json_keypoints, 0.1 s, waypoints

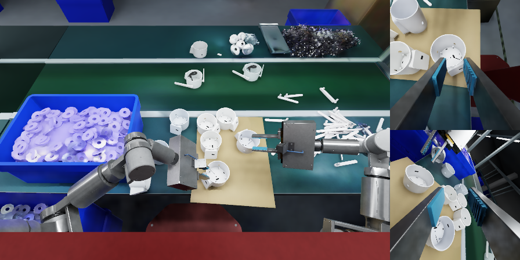R 354 -207 185, 24 91 -35, 69 9 72, 36. L 275 -37 114, 4 -58 -82, -100 -2 -4, 26. Base. Head 0 58. Camera 59 1 735, 53 0 -85, 0 -100 1
{"right": {"points": [325.2, -316.0, 227.3, 334.7, -209.9, 165.5, 373.0, -204.6, 205.4]}, "left": {"points": [269.8, 32.1, 211.9, 251.9, -37.4, 112.9, 298.2, -36.6, 114.8]}, "base": [0.0, 0.0, 0.000], "head": [0.000, 1.011]}

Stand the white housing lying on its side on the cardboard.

{"right": {"points": [311.7, -272.8, 224.2, 321.0, -166.9, 161.9, 360.0, -161.6, 202.1]}, "left": {"points": [285.8, 75.2, 235.1, 268.3, 6.8, 135.3, 314.4, 7.4, 137.5]}, "head": [0.000, 1.008]}
